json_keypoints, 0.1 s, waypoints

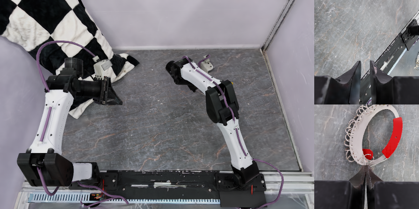R 454 -177 61, 35 -73 -58, -90 -44 1, 1. L 251 181 256, 29 -76 -58, -51 -63 58, 13. Camera -164 9 963, 49 3 -87, 1 -100 -3
{"right": {"points": [411.0, -89.1, 130.6, 463.0, -172.6, 61.0, 444.0, -182.0, 61.3]}, "left": {"points": [216.9, 273.1, 326.0, 242.8, 171.1, 266.0, 259.4, 191.8, 246.9]}}

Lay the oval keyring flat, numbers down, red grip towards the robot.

{"right": {"points": [415.4, -84.7, 120.9, 466.4, -166.8, 49.0, 448.5, -175.7, 49.3]}, "left": {"points": [217.7, 273.9, 325.7, 244.0, 172.2, 265.6, 260.2, 192.3, 247.1]}}
